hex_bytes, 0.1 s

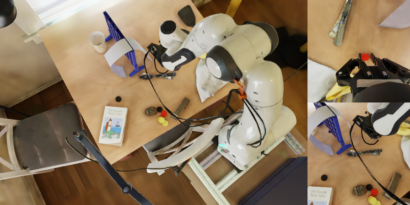R 90 1224 566, 10 99 7, -60 0 80, 41. Camera 1236, -1 97 23, 100 1 0

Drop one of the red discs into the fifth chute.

7FE7F77F17FE7F97FEFFD
